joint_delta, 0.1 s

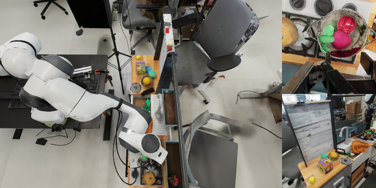R joints -37 63 12 -63 -14 126 -37, 669 -388 187, 1 -2 -100, -23 97 -3, 57. Camera 632 -429 1096, -2 40 -92, 100 5 0

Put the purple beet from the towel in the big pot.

R499496499478500512502499
